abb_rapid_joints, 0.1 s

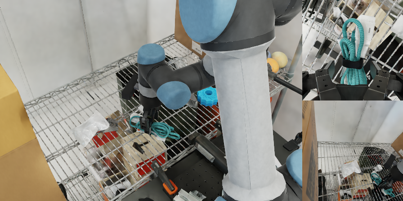R joints -193 -63 126 -153 -90 -42, 487 23 57, 0 0 -100, 48 -88 0, 60. Camera -61 483 897, 53 -45 -72, -65 -76 0
MoveAbsJ [-193.3,-63.3,126.2,-152.5,-89.9,-41.8], vmax, fine, tool0;
g_MoveTo 59.7;

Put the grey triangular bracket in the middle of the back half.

MoveAbsJ [-194.6,-69.3,125.1,-145.8,-90.1,-41.2], vmax, fine, tool0;
g_MoveTo 84.9;
